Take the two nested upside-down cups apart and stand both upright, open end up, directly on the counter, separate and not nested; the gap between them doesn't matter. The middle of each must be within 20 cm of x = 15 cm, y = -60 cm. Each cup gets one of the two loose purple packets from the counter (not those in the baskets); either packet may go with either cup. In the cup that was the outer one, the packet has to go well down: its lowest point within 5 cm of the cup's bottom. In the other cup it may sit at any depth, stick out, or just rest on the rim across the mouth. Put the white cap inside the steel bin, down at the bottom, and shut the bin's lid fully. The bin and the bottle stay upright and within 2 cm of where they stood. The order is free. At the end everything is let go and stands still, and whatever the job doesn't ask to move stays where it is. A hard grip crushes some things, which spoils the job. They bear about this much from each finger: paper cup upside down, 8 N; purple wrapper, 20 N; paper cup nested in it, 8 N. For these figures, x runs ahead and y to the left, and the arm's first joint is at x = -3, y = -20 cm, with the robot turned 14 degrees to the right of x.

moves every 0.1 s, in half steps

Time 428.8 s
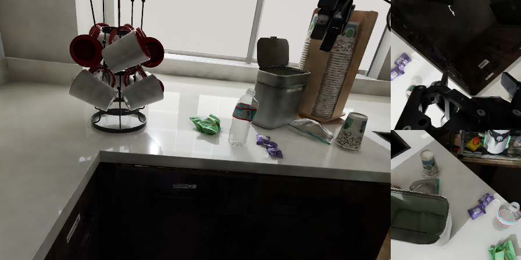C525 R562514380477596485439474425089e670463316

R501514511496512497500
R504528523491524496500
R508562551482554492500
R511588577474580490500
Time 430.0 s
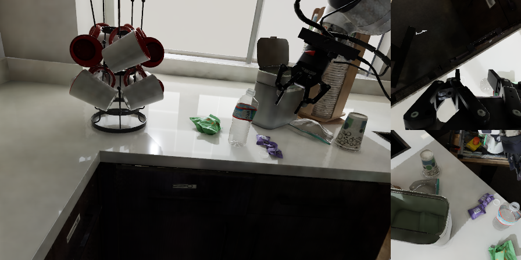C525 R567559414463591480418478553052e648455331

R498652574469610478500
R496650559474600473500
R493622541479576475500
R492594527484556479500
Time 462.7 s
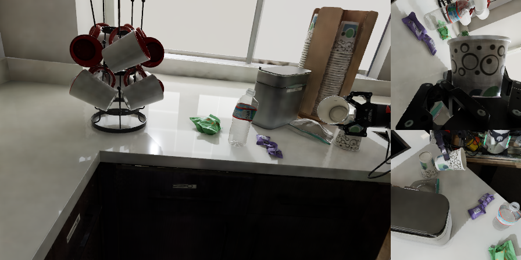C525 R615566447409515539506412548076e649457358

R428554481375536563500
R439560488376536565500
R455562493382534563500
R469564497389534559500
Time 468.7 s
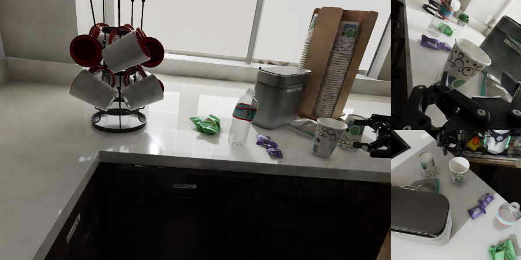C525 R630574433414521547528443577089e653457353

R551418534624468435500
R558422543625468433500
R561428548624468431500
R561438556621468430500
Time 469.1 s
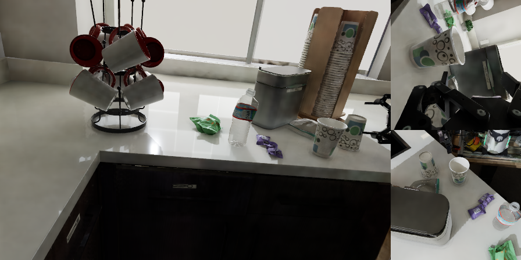C525 R638563440414522547492405530089e653456345

R560446558620466428500
R555460561616466429500
R549472564613464428500
R539490565607464429500
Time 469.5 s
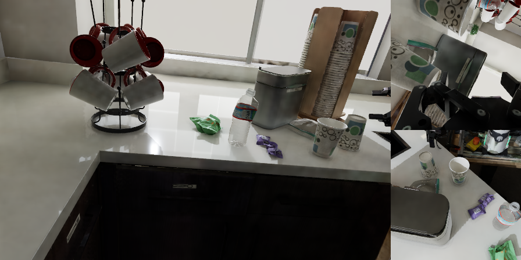C525 R645555448416525548458414472089e653455344

R532506567603464429500
R523530565598464429500
R515546565595464431500
R506560561589464437500
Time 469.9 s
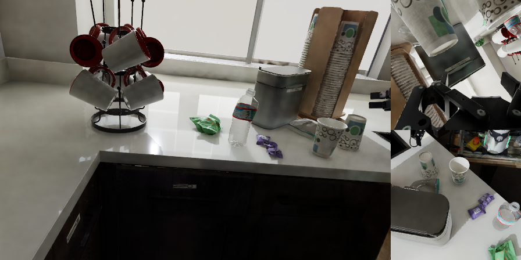C525 R648555455418531548443456431089e653456348

R498566558583468440500
R495564549566474454500
R495556540551480465500
R500542530533486477500
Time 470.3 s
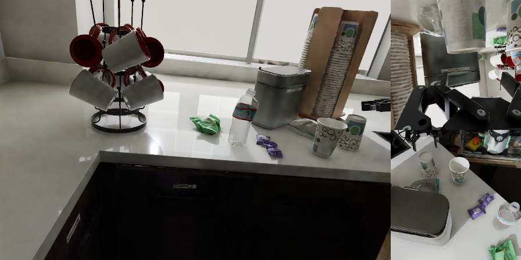C525 R646561459419534547447491416089e652457354

R505530525520492487500
R507520521512496493500
R507516521509498495500
R506516519509498495500
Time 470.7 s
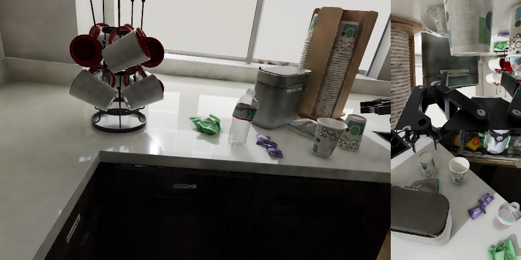C525 R646562460419535547448497414089e652457356

R504516520507498496500
R504516516505498497500
R501514511
R499508507
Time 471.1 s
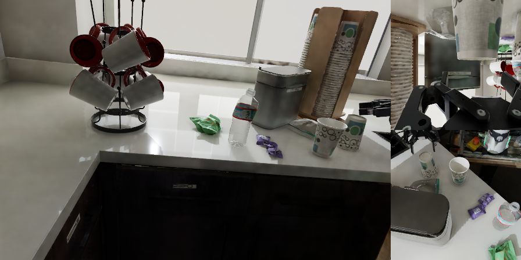C525 R647565462420536548448500414089e652458359

hold
R497494499
R498490497
R497490495
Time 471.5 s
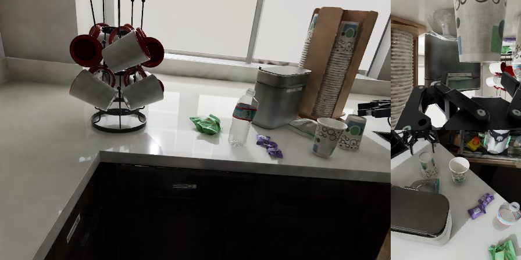C525 R647565463420536548449500414089e652458360

R499492494
R500494496
R502494495
R503494496
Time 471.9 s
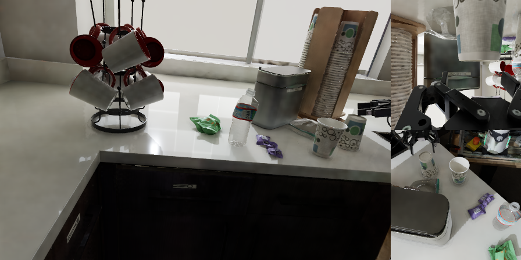C525 R647565463419535547449500414089e652458360

R503496496
R503496496
R500496496
R498496497
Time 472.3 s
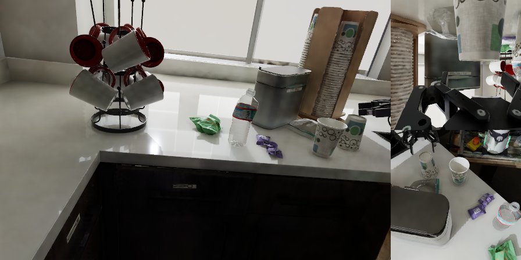C525 R647565462419535548449500414089e652458360

R498498497
R498498497
R498500497
R498500497
R498502497
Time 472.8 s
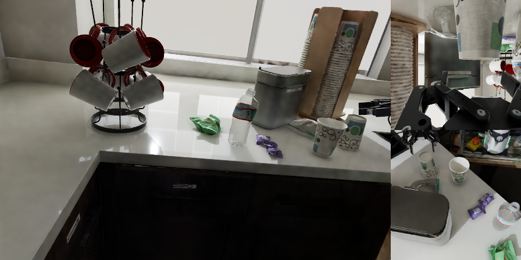C525 R647564462419535548449500414089e652458360

hold
hold
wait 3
R499508498
R496514497
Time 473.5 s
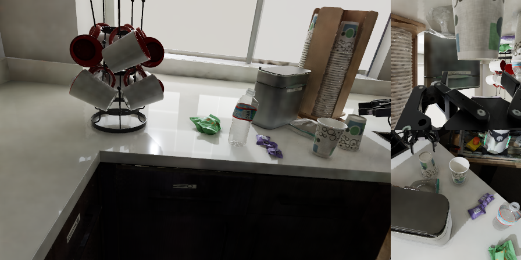C525 R647564462419534548449500414089e652458360

R495536498500496500500
R493554499502494499500
R494576501502490499500
R497592504502488499500
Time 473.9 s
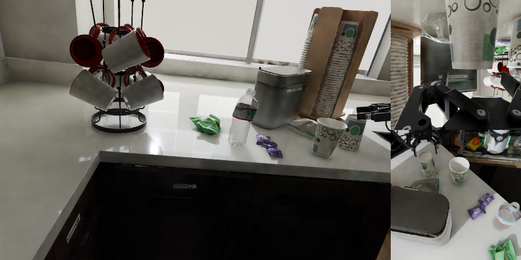C525 R645569460418535546451499413089e652459363

R501592511502488499478
R505586518502490499478
R507572521503492498481
R506562524503494498490
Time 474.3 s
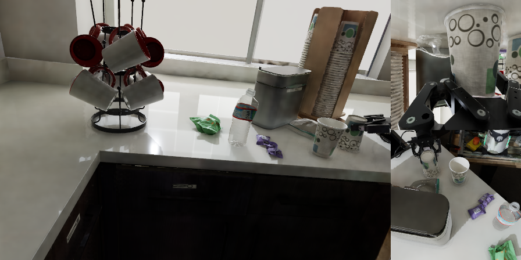C525 R645579459416535542454498411067e652463373

R505554522
R506548519
R506540519
R505534518
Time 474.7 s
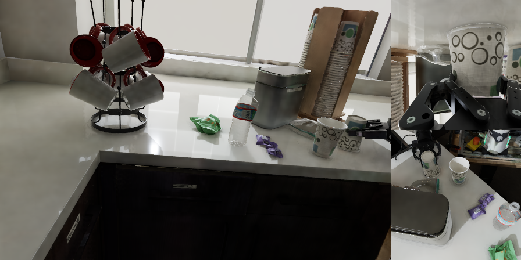C525 R645584459416536542455498411067e652466377

R505526518
R505520518
R505516518
R504516516
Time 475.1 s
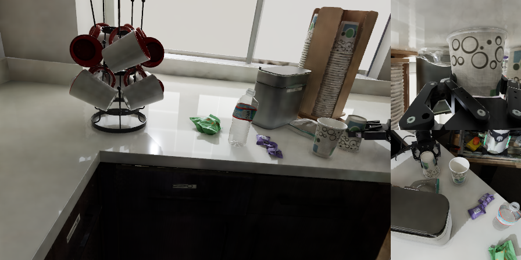C525 R645585460416535542455499411067e652466379

R503516514
R501516511
R503514505
R503514501
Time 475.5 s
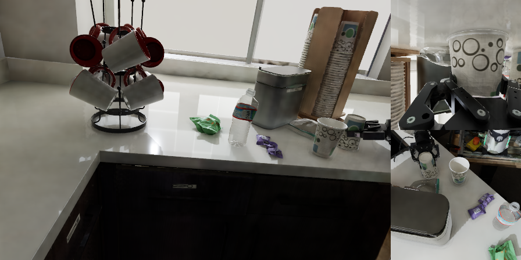C525 R645585462415533542456500410067e652468381

R502512499
R502512499
R503512498
R503510498
R503510498
R503510498
R503510498
R503510498
R503510498
R503508498
R503508498
R503508498
R503508498
R503504498
R503500498
R503484498
R503470498
R503450498
R503430496
